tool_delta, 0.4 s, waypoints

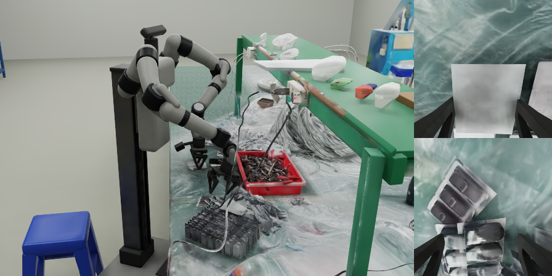R 48 792 1549, -30 95 -6, 84 29 46, 75. L -41 800 1830, -4 100 -5, -18 4 98, 59. Camera 840, 0 34 94, 100 0 0

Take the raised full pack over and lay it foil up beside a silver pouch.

R499502526496502503499 L500498516496495503496
